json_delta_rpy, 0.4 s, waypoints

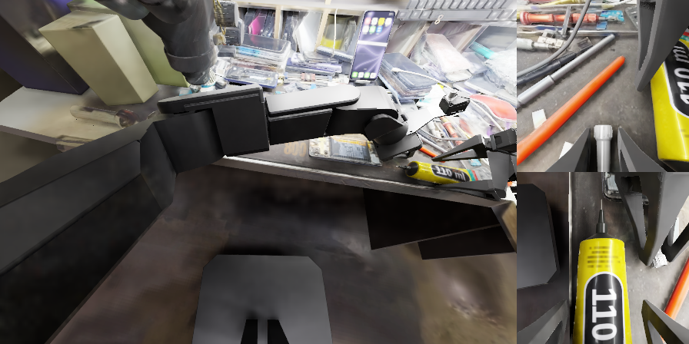R 402 -348 22, 28 52 -80, 96 -19 21, 59. L 463 -305 13, -2 -78 -62, -100 3 0, 21. Base. Camera 219 25 324, 51 0 -86, 2 -100 0

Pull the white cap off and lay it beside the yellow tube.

{"right": {"position": {"x": 0.0, "y": -0.2, "z": -0.2}}, "left": {"position": {"x": -0.4, "y": -0.5, "z": -0.2}, "grip": 0.27}}
